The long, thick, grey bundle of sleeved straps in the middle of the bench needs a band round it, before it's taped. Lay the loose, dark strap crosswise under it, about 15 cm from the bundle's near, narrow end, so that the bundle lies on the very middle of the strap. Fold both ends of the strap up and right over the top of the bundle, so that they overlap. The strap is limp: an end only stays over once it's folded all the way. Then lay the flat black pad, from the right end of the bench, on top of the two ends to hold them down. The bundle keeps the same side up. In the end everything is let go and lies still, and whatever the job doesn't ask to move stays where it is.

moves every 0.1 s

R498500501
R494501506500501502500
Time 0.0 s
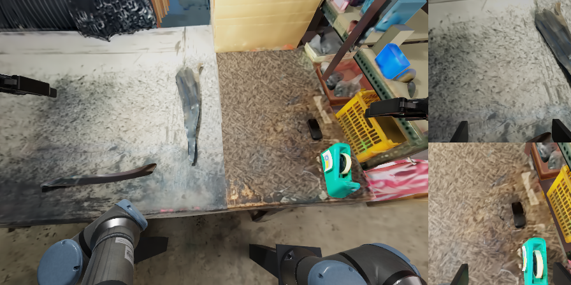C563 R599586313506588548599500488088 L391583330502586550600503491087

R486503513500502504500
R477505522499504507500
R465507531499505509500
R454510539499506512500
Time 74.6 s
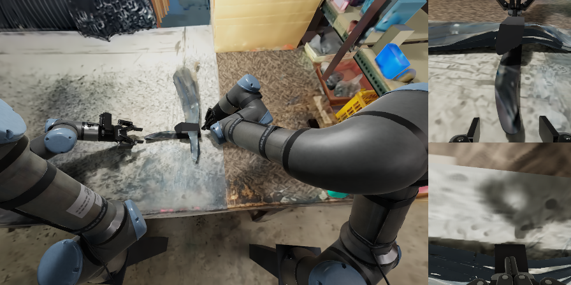C563 R485679361443582491515500401000 L417680353583553519523500403065

L515510503
L514509503
L513508502
L512507502
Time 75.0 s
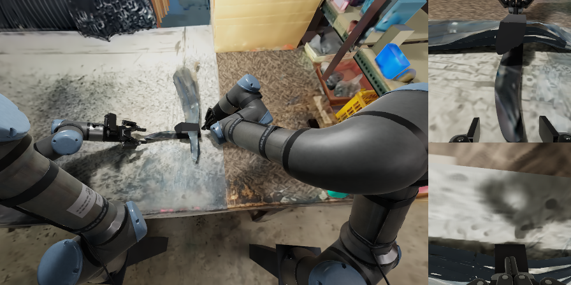C563 R485679361443582491515500401000 L420682354583553519523500403065

L511506502
L510505501
L509505501
L508504501
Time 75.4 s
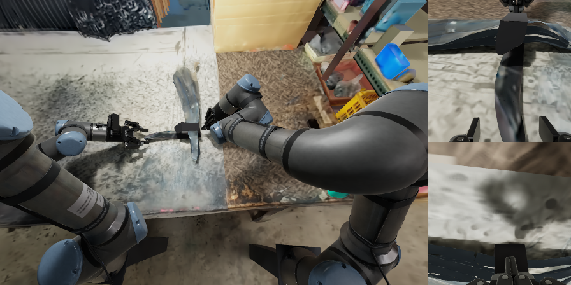C563 R485679361443582491515500401000 L422684354583553519523500403065

L507504501
L506504501
L506504501
L506503500
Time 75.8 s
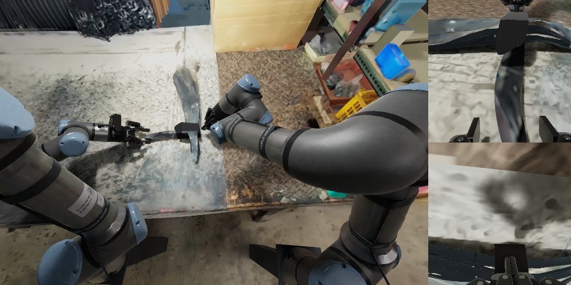C563 R485679361443582491515500401000 L424684355583553519523500403065

L505503500
L505502500
L505502500
L505502500
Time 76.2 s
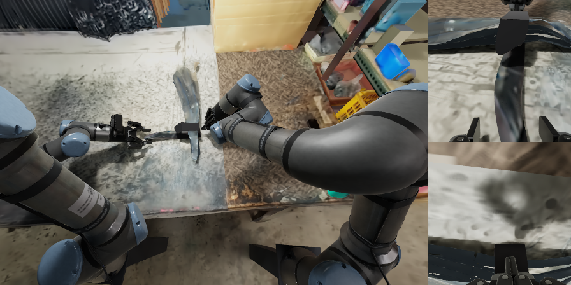C563 R485679361443582491515500401000 L425685355583553519523500403065

L505502500
L505503500
L505503500
L504503500
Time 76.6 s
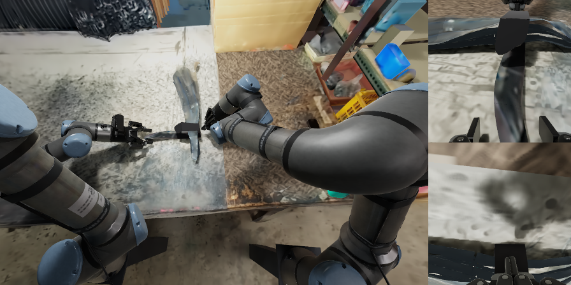C563 R485679361443582491515500401000 L425686355583553519523500403065

L504502500
L504502500
L503501500
L503501500
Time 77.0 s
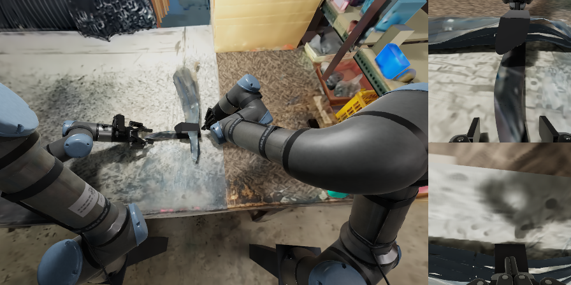C563 R485679361443582491515500401000 L426686355583553519523500403065

L502501500500499500460
L502500499500499500460
L501500499500500500460
hold
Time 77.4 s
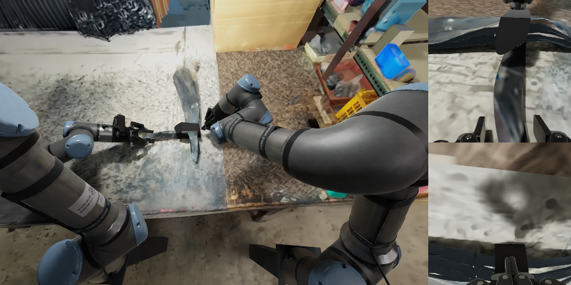C563 R485679361443582491515500401000 L426686355582553519523500403046

L500500500500500500460
L500500500500500500461
L500500500501500500472
L500500500501500500472
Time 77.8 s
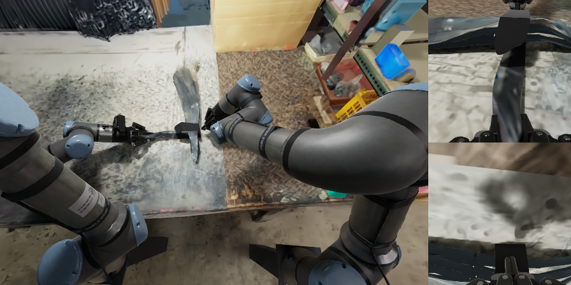C563 R485679361443582491515500401000 L427686355583553519523500403028

L500500500501500500472
hold
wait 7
L502494501499500503490
L504489501499500505490
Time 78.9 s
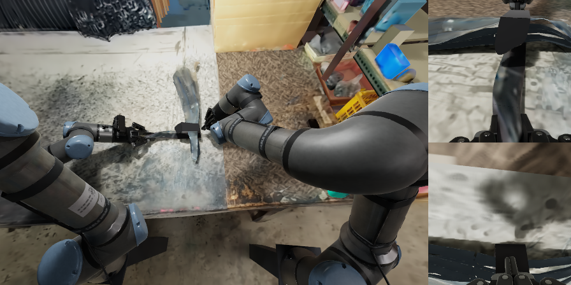C563 R485679361443582491515500401000 L427686355582553520523500403028

L506483501498500507490
L507480501498500509490
L508478501498500509490
L508478501498500510490
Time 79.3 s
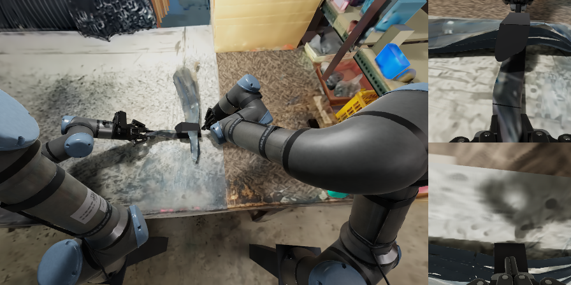C563 R485679361443582491515500401000 L428682355579559519523500403028

L507482500499500508490
L508482500499500508490
L509482501499501509490
L511481501499501509490
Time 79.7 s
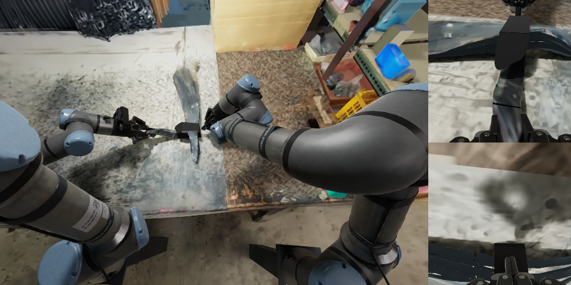C563 R485679361443582491515500401000 L430677356574564518523501403028

L512480502499501510490
L512479503499500510490
L512480502499500510490
L513480502499500510490
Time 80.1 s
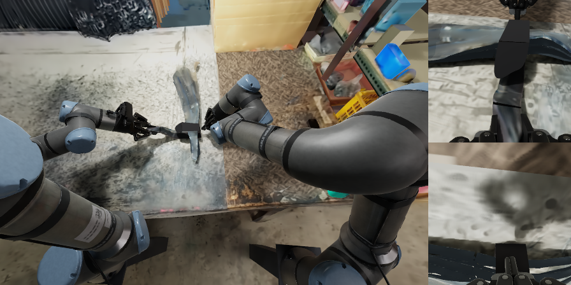C563 R485679361443582491515500401000 L433673356569570517523502403028

L513480502499500511490
L514480503498500511490
L514480503498500511490
L515480503498500511490
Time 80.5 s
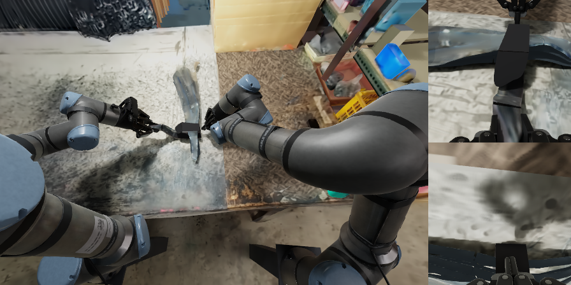C563 R485679361443582491515500401000 L436668356562576516523502403028

L514481503499500510490
L515482503499500510490
L516483503499500510490
L517483503499500511490
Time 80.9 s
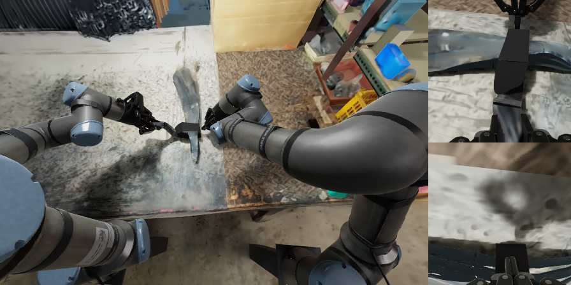C563 R485679361443582491515500401000 L439664357556582515523503403028

L517483503499500511490
L518482503499500511490
L516484503499500510490
L517485503498501510490
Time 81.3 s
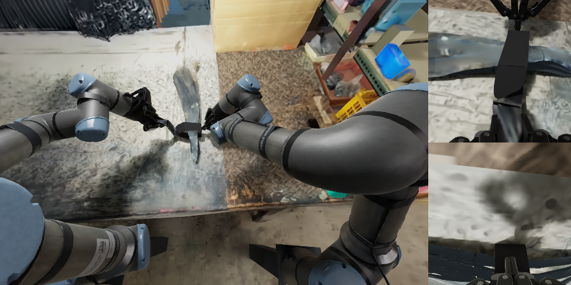C563 R485679361443582491515500401000 L443660357548586515522504403028

L517486503498501510490
L518486503498501511490
L519486504499500511490
L520486504499500512490
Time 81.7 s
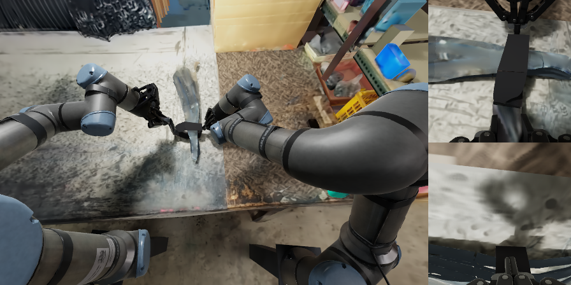C563 R485679361443582491515500401000 L447657358541591513522504402028

L518488503499500510490
L518489503499500510490
L519490503498500510490
L520491503498500511490
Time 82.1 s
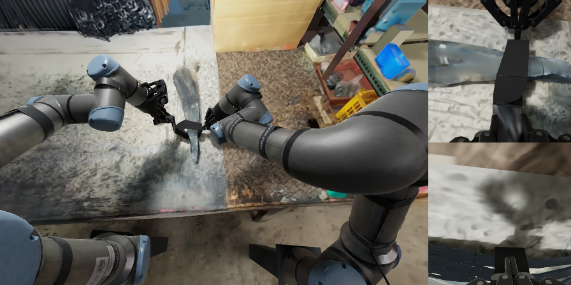C563 R485679361443582491515500401000 L452654359533594512521505402028

L521491504498500512490
L522491504498500512490
L517493503499500509490
L518494503499500509490
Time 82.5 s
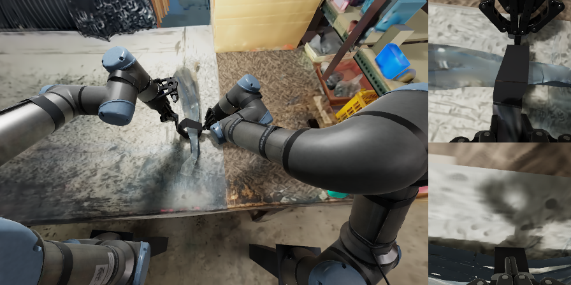C563 R485679361443582491515500401000 L456652359524597511521506402028

L518495503499500510490
L520495503498500511490
L522495503498500512490
L522495503498501512490
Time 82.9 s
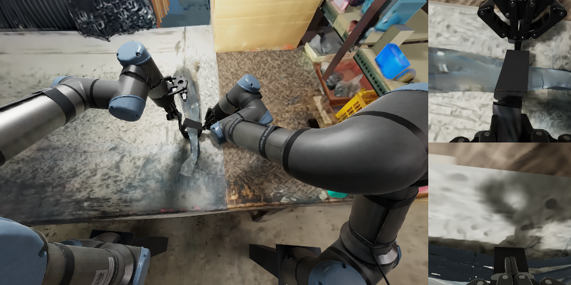C563 R485679361443582491515500401000 L461651360515598510521506402028

R502494500 L517496503499501509490
R504489501 L512497502499501506490
R505483501 L507498501499500504490
R506477502 L504499501
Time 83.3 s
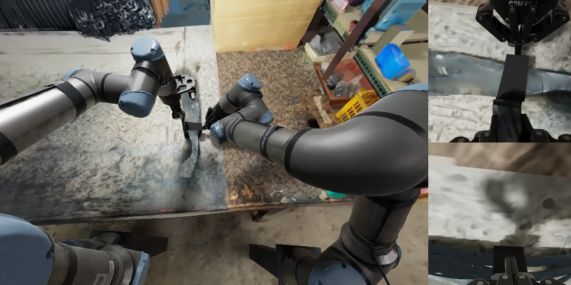C563 R486678361443582491515500401000 L464650361509599509520507402028

R507475502 L502500500
R507474502
R507474502
R507474502
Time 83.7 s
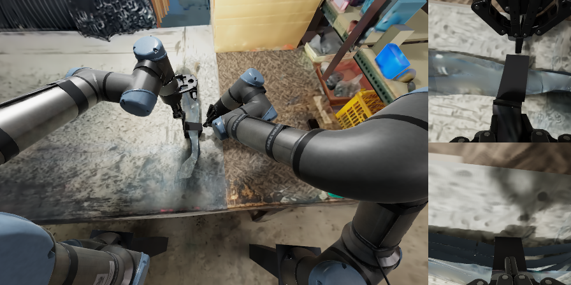C563 R487673361443582491515500401000 L464650361508599508520506402028

R505480502
R505481502
R504482502
R504482502
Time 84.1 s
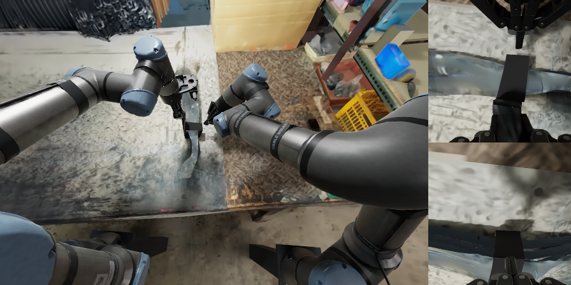C563 R489668361443582491515500401000 L464650361508599508520506402028

R504482501
R504483501
R503484501
R503485501
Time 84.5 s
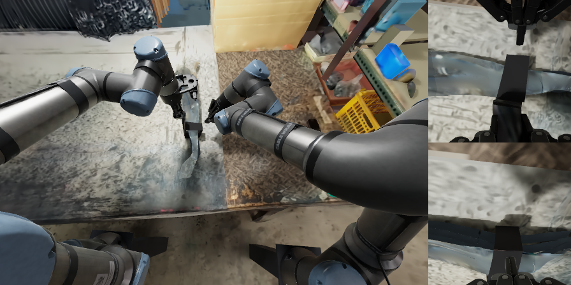C563 R490665361443582491515500401000 L465650361508599508520506402028

R503486501
R503487501
R502488501
R502489501
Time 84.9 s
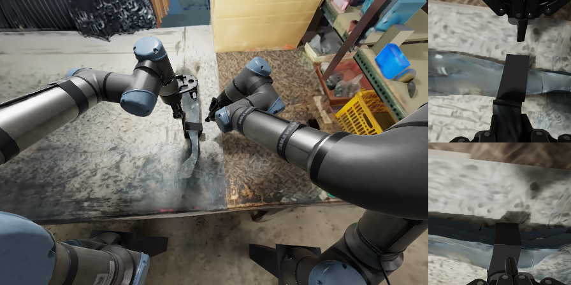C563 R490662361443582491515500401000 L464650361508599508520506402028

R502490502
R502491502
R502491501
R501492501
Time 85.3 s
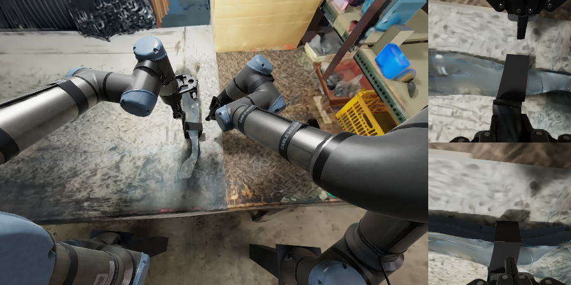C563 R491661362443582491515500401000 L464650361508599508520506402028

R501492501
R501492501
R501493501
R501493501
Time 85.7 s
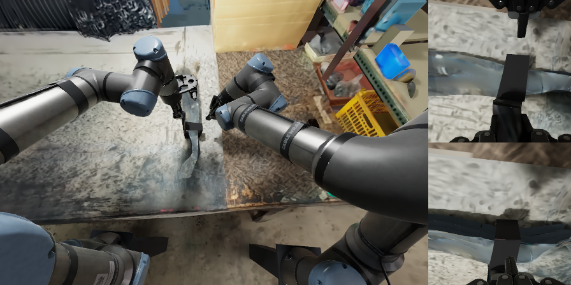C563 R491660362443582491515500401000 L464650361508599508520506402028

R501493501
R501493501
R501493501
R501493501
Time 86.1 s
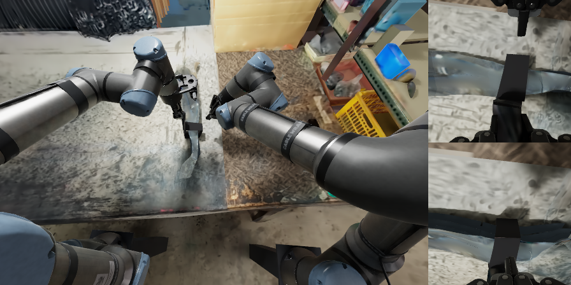C563 R491659362443582491515500401000 L464650360508599508520506402028

R501493501
R501493501
R501494501
R501495501
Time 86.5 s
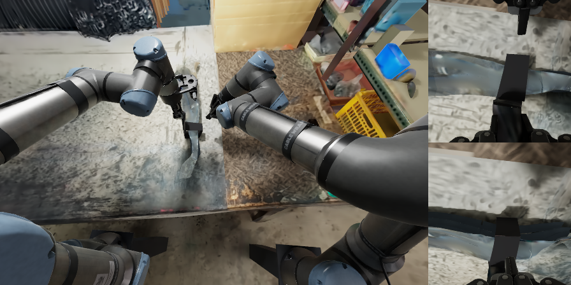C563 R491658362443582491515500401000 L464650360508599508520506402028

R500496501
R500497501
R500497501
hold
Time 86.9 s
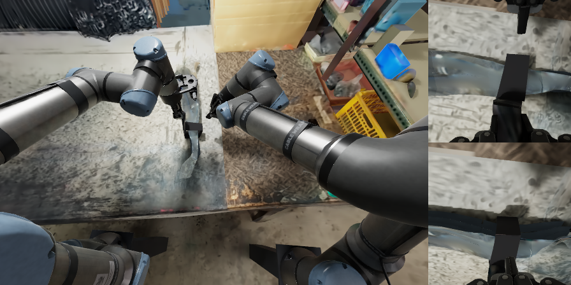C563 R492657362443582491515500401000 L464650360508599508520506402028

hold
hold
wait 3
R505502502499503499500
R521506509497508496500
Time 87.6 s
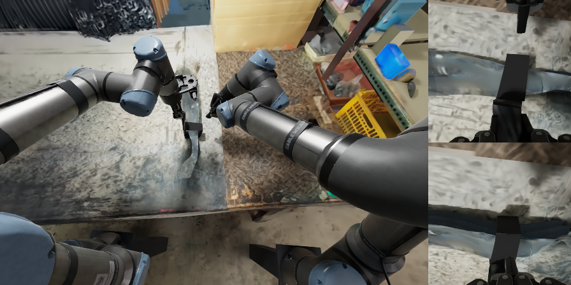C563 R492657362443582492515500401000 L464650361508599508520506402028

R545510519494518493500
R575516529490528488500
R606521537487540484500
R635525540484550481500
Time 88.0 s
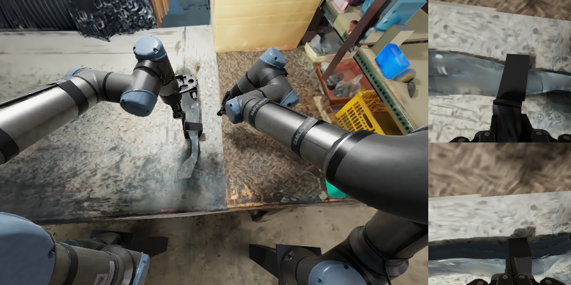C563 R507660369449586497494493400000 L464650361508599508520506402028

R613520531487542484500
R631521527486548483500
R648521521485553482500
R621517514488543485500
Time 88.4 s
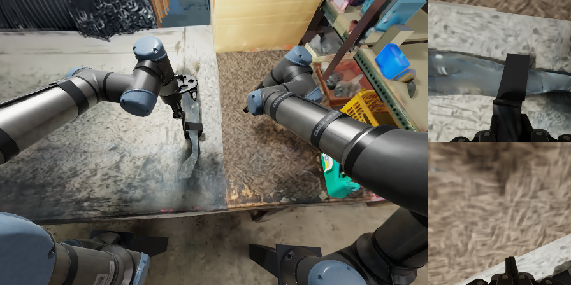C563 R539665376462593504454485412000 L464650361508599508520506402028

R640518507486550484500
R603513502490537488500
R623513495489545486500
R638513487488550484500
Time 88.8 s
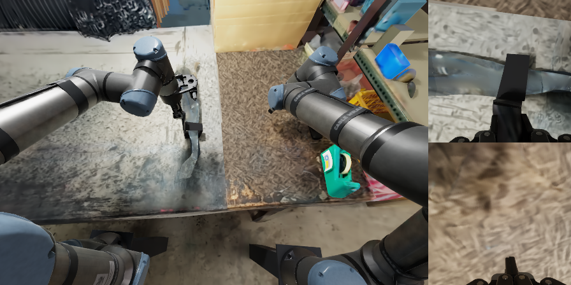C563 R568668377476597506424485437000 L464650361508599508520506402027

R614510487490541487500
R623509479490545486500
R622508473491545486500
R621506468492545486500
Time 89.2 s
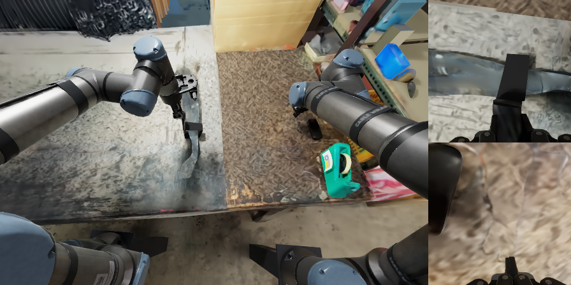C563 R598671373489599504405491471000 L464650361508599508520506402027

R609505467493541487500
R584504471494532490500
R556502479496521493500
R532501487497512496500
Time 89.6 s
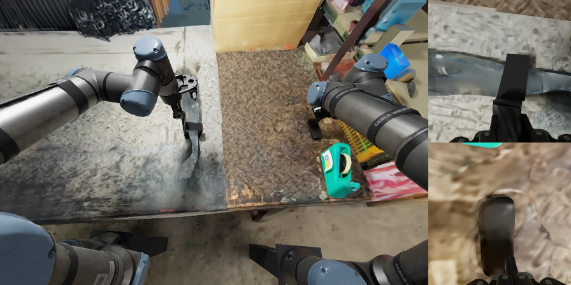C563 R620672366499600501400499499000 L464650361508599508520506402027

R517501493499506498500
R508501496499503499500
R504500499
R502500499
